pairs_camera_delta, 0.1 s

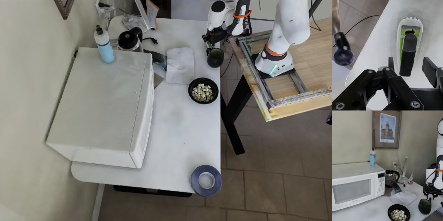R 294 -461 1566, 8 23 97, -90 44 -3, 48. Camera 1275, 0 -44 -90

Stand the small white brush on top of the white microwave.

position x=-1 y=+4 z=+13 rotation rx=-0.6 ry=+0.3 rz=+0.7 grip=+1
